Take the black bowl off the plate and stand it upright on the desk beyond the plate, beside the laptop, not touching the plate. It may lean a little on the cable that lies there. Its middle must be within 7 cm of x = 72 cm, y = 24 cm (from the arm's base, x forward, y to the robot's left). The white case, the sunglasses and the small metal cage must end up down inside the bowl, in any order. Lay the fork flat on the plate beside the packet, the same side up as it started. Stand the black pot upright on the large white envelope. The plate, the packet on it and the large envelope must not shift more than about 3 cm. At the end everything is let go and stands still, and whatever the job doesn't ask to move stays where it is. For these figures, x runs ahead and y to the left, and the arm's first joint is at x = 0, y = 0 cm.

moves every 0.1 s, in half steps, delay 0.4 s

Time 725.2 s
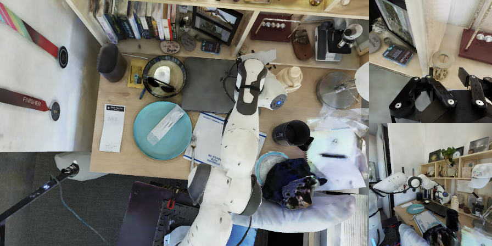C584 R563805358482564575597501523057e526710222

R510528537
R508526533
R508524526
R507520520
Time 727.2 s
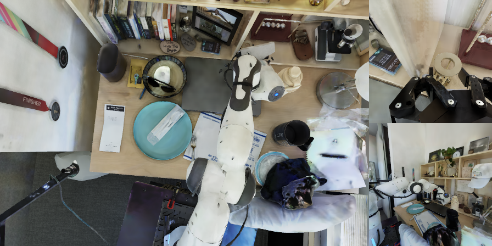C584 R564811366484564575598500522055e525723226

R497496498500502500460
R496484482
R497472468
R498446436
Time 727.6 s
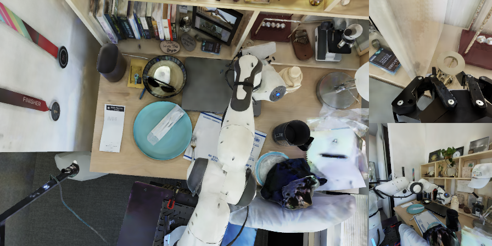C584 R565810366483564575598500522046e525723225

R500424410
R485418389497492490490
R465420379496484479490
R439442385492478467490
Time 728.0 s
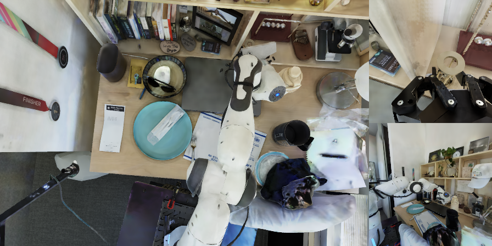C584 R566808366485564575598500520046e525720225

R419464395490474460490
R412482404489472457490
R413492413489470454490
R420494423489468454490
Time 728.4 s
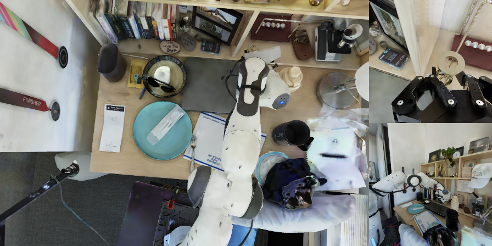C584 R566797356487564575597494522046e525704220

R429494432489466454490
R433492443488464456490
R437494448488460456490
R439496455487460458490
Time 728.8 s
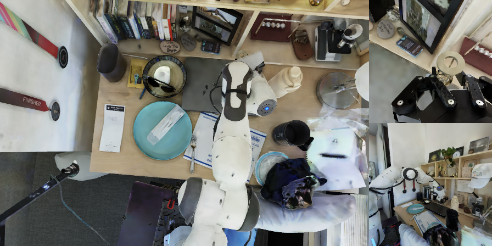C584 R555793347492569572590475534046e519691214

R443498460487458458490
R446498465488458459490
R447500468487458460490
R447500471487456460490
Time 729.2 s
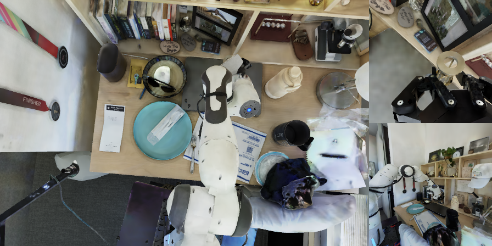C584 R543792342495574567576459550046e512685212

R449500472487456460490
R449500475487458460490
R449500475486458462490
R451500476486458462490
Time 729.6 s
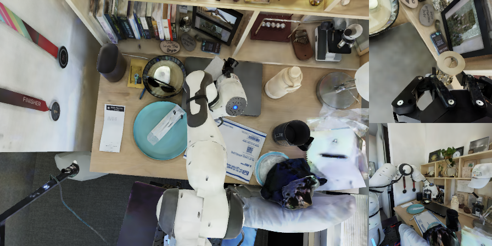C584 R533792339497578563556449566046e506683210

R450500477486458462490
R452502477486458465490
R454502478486458465490
R458502479487456468490
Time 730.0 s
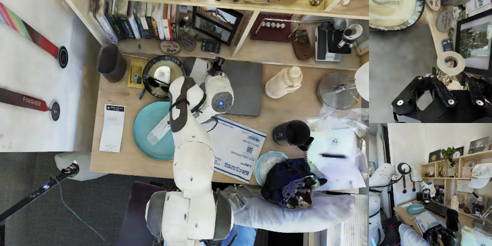C584 R524792338499581558530445578046e499681210

R463504480488454466490
R466504482489452467490
R470504483489450467490
R472504484489450467490
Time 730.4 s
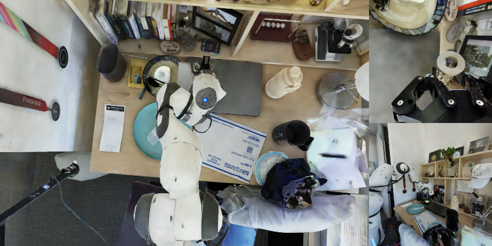C584 R516792338503583555504445583046e492681209

R475504486489450467490
R474504488491448466490
R476506489492448467490
R477506490492448467490
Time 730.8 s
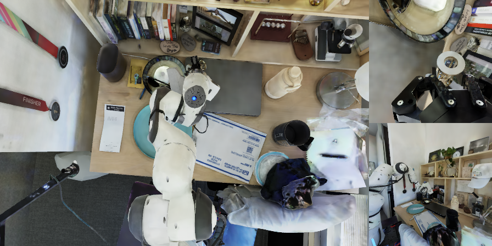C584 R509792337504585553478449583046e489681209

R479508492492448467490
R476508495494448468490
R475510496493446470490
R475510496494446471490
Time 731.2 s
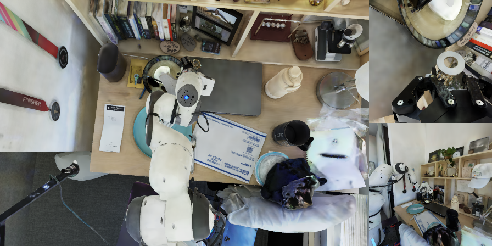C584 R503793338504585552452456576046e488681208

R477510500495446469490
R482510501495446469490
R482510504495446469490
R482510507497446470490
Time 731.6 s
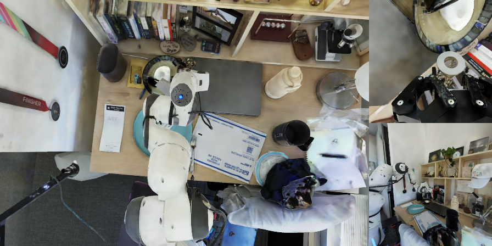C584 R498793338504586551430466562046e487681208

R481512508497446470490
R480516510497446470490
R480520510498448469490
R481538506499454474490
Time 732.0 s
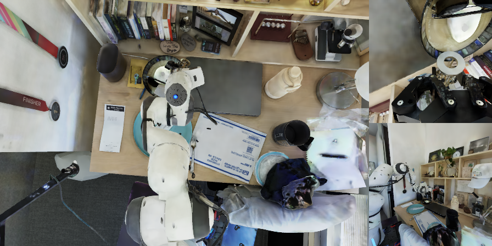C584 R494794337503586550413478543046e488681208

R485550504500462477490
R490558500499470482490
R497550500499478484490
R500544500500484490490
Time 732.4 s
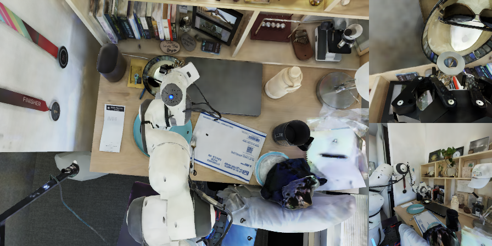C584 R489795337502587550403490521046e488681209

R503536500500488493490
R503530500500490493490
R504528498499492494490
R506526499499492494490
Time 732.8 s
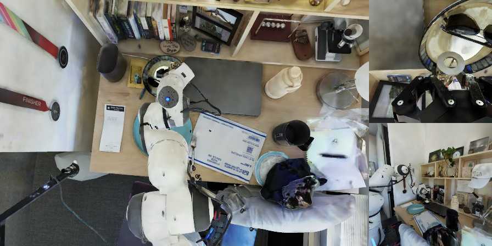C584 R486802336501587549400496509046e488684211

R505526496499492494490
R505528496501494496490
R505524496501494496490
R507520498501494496490
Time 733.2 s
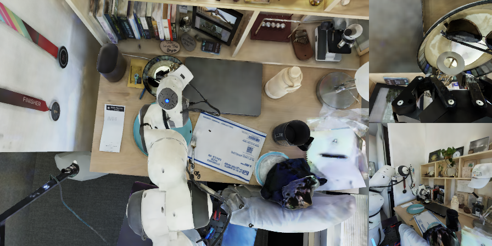C584 R485805336501587549400497508046e487686213

R507514498499494494490
R507510498499494494490
R506508499499494494490
R508508499499494494490
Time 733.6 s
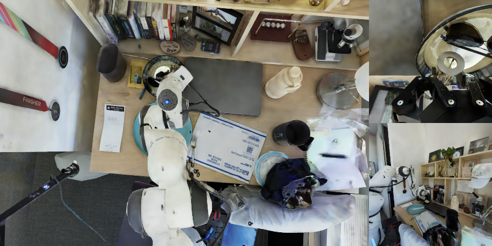C584 R485808335501587550400497507046e487687213

R508508499499494494490
R508506499
R507504500
R506500502
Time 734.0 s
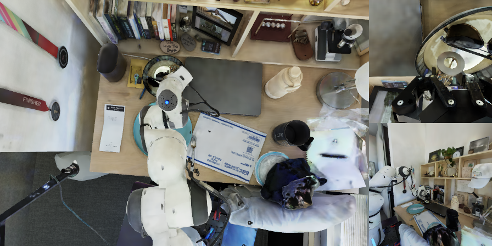C584 R484808335501587550400498506046e487687214

R503498502
hold
hold
hold
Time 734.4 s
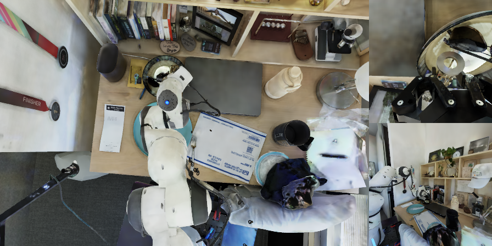C584 R485809335502587549400500504046e487687214

R499498502500502500514
R497496500500502500513
R498478496502502501513
R496460492500502503506
R498432473498502503500
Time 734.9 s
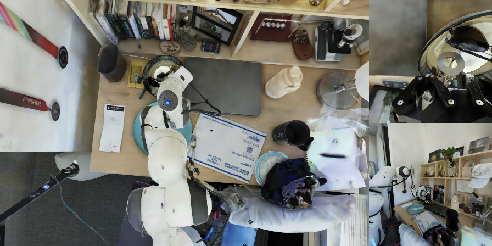C584 R485809335502587549400500504046e487687214

R499408452
R505424416489502502500
R512450387482502501500
R517474370477500500500
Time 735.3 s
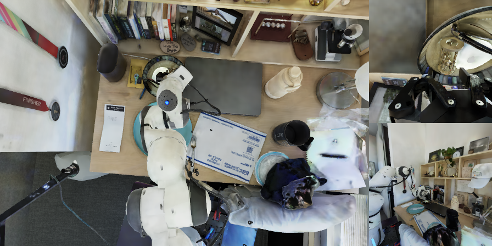C584 R485807336502586551400500504059e487686213

R519494364476500499500
R522502364476500499500
R522504367477500500500
R521504368477498500500
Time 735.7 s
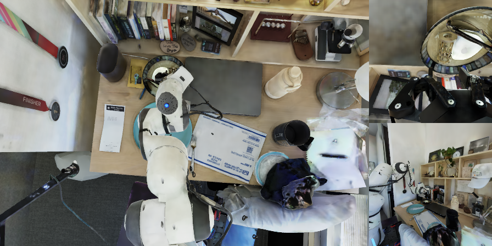C584 R485797330501587550400499504059e488678206

R521502368477498500500
R522500370477498500500
R522498370479498502500
R524496371479498502500
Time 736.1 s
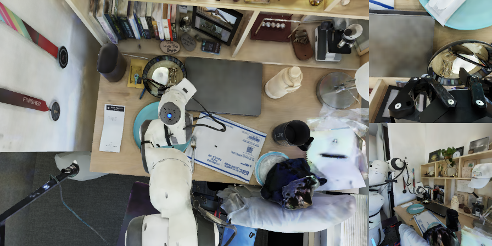C584 R488797315502590543400500505059e490671198

R523496372479498502500
R520496373479500502500
R519494374479500502500
R519494374479498502500
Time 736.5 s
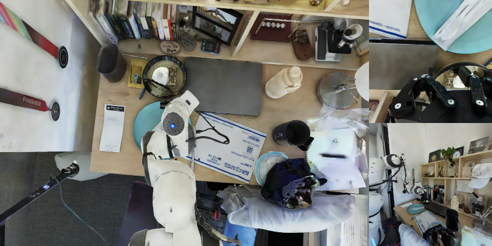C584 R491799300502594535400500504059e492666191

R522494377479498502500
R524494378480498503500
R524494378482498501500
R527504380482498501500
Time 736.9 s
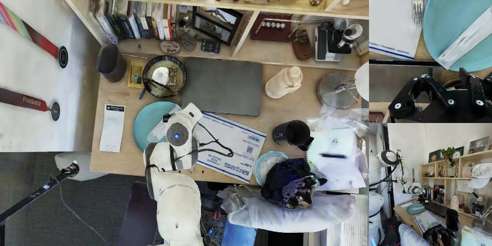C584 R494801285501596526400500504059e495662183

R529512384480498503500
R532518389479500502500
R534528403480500503500
R531532421483500502500
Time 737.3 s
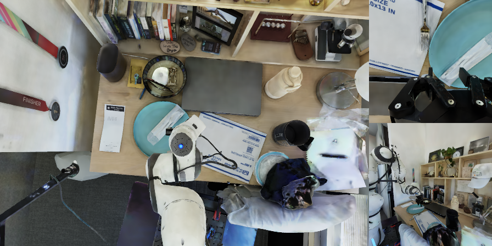C584 R496802270501598518400500504059e497659176

R528532436486500502500
R523530450486500502500
R517524463489502502500
R516524472490502503500
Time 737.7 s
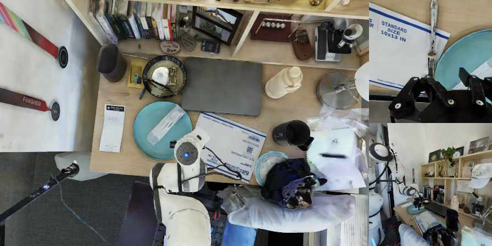C584 R501806256501600510400500503059e499658171

R514522478492502504500
R514522481493502502500
R513520482493502502500
R514518485494502501500
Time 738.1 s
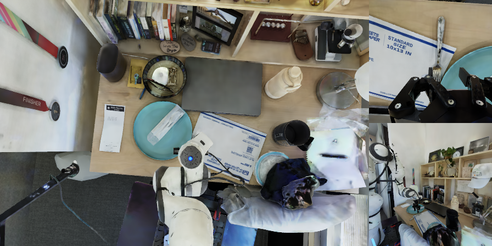C584 R504811249501600505400501502059e499658172

R512518487
R513516490
R510512493
R509508494
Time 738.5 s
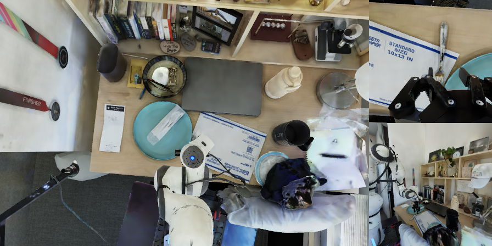C584 R505814247500600502400500502059e499659174

R507504498
R507502498
R506502499
R506502499
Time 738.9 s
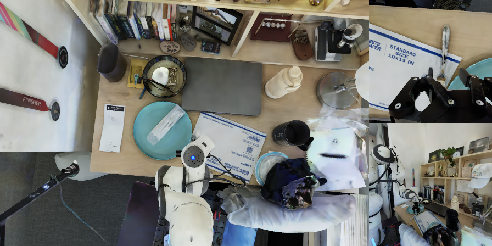C584 R506816246501600500400501502059e499659176

R504502498
hold
hold
R496500499
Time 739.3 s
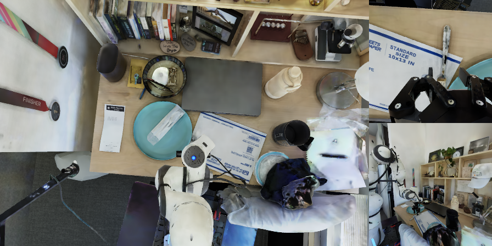C584 R506816246501600500400501502059e499659176

R496500499
hold
hold
hold
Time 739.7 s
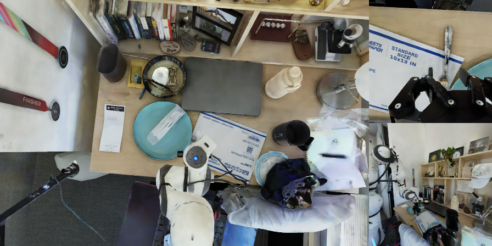C584 R507816245500600500400500503059e499659177

hold
R500522497499502502460
R496546495499502502460
R498544496497502500460
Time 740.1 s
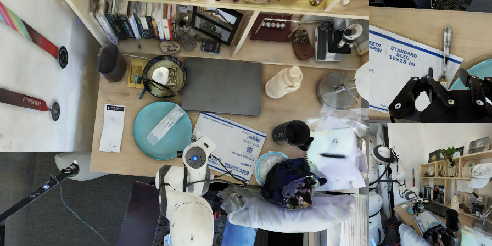C584 R507816245500600500400500503059e499660177

R500532497498500499460
R502516501498500499463
R502504507500500500473
R501498508500500500482
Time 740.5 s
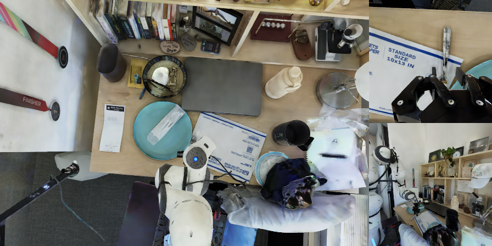C584 R506818245499600501400499504042e499660178

R500498510500498500491
R500480510500498500492
R497462510500498500492
R485436514500508500492
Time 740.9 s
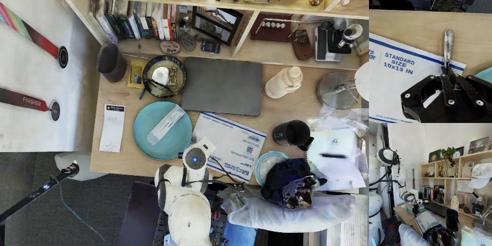C584 R506822243499600500400499505009e498662182

R474412515497516500492
R457418521497532500492
R448432526497542500492
R442458527496548499492
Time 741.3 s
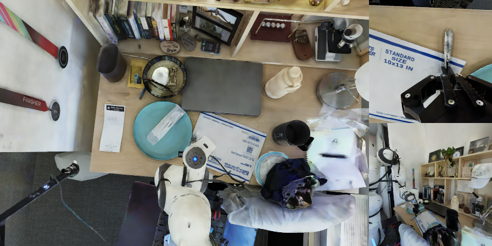C584 R506820245499600501400499504009e498661181

R441478529494550498492
R440490530494552498492
R442496531492552497492
R443502533492554497492
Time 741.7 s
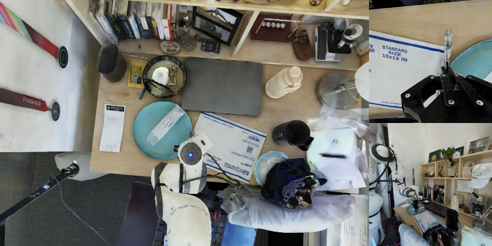C584 R501811250498600502402498519009e498658174

R444504535492554497492
R451520533492548497492
R460532527492538497492
R469540522492532497492
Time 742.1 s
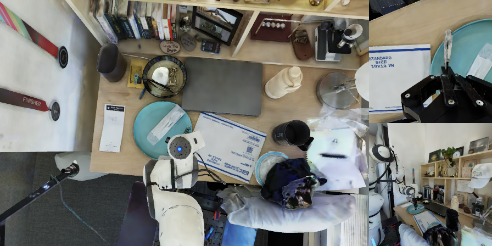C584 R491808255497600503410496543009e496659174

R476538515492524497492
R483536512495516496492
R486532509497510498492
R490528507497508498492
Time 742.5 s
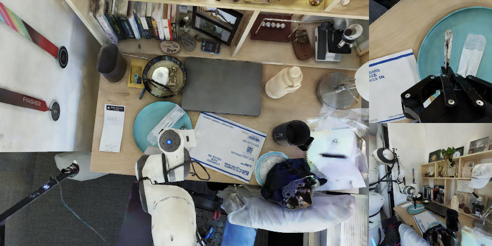C584 R484810260498600503421497562008e494660179

R491526506498506499492
R491524506
R492524504
R492524504
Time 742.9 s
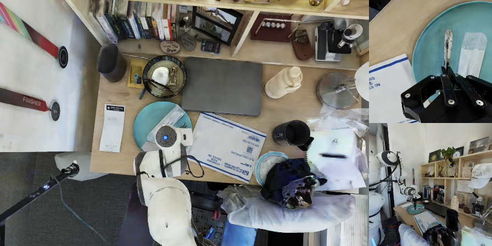C584 R482814261499600501425499566008e491663184

R493518502
R493512502
R495506504
R495504504
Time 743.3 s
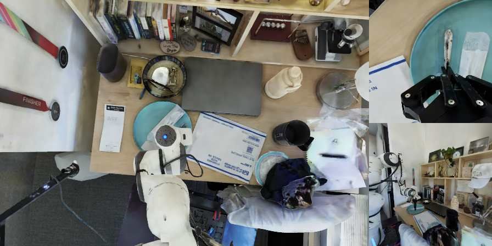C584 R482817262499600500426499567008e491664187

R495502504
R494504501
R496504499
R497502498
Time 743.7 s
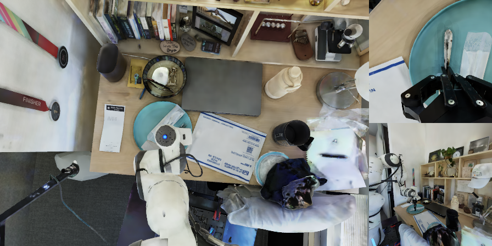C584 R482819262499600500426499567008e490665188

hold
hold
hold
R504498501
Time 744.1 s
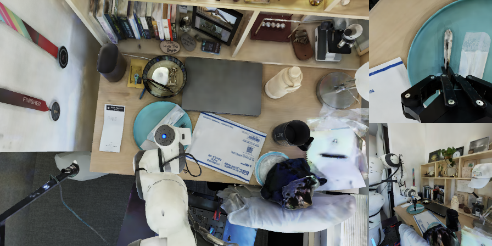C584 R481819262499600500427499568008e490665189

R504498501
hold
hold
hold
hold
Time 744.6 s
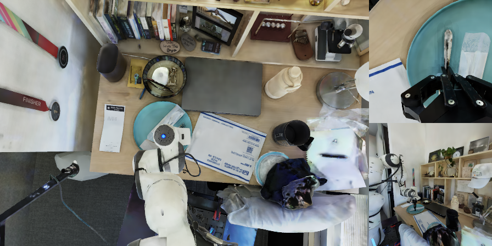C584 R481819262499600500427499568008e490665189

R500498497498500499540
R500496497498500499540
R500476497498500499540
R501456498498500499540
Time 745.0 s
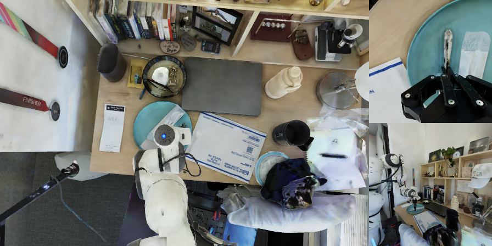C584 R481819262499600500427499569008e489665189

R520422497500498500540
R535394496500496500531
R562398494500492500522
R582410491500490500514
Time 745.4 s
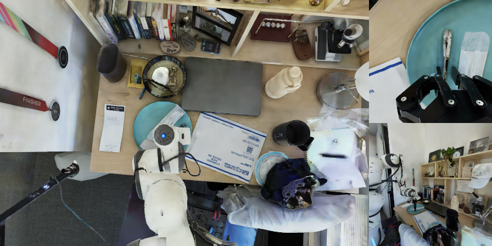C584 R481819262499600500427499568033e490665188

R596430489500486500505
R576458485500488497500
R576466482500488497500
R576468482500486497500
